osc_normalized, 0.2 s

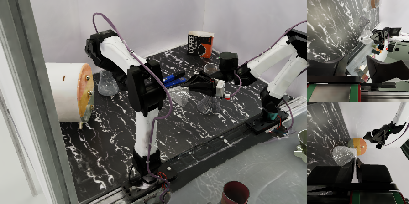R 179 25 208, 6 100 -7, 17 6 98, 5. L 233 195 266, 8 -75 -65, -31 -64 70, 60. Camera -616 690 938, 66 -43 -62, -54 -84 0

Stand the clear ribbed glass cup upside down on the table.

[0.006, 0.007, 0.023, 0.072, -0.082, 0.026, 1.00, -0.016, -0.115, 0.022, -0.080, 0.097, -0.018, -0.36]
